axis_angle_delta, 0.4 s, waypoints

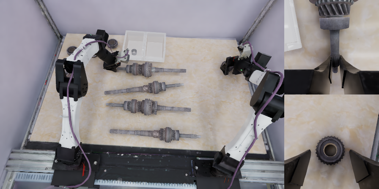R 548 -455 35, 84 26 -48, 30 -95 0, 91. L 504 188 23, 6 -54 -84, -99 5 -9, 17. Camera -81 16 840, 46 2 -89, 4 -100 0

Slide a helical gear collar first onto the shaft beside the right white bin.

right position: 0.9 0.2 -1.1; rotation: 0.12 -0.61 0.78 0.4
left position: -0.1 -0.3 0.3; rotation: -0.66 -0.64 -0.39 0.4; gripper: 0.0
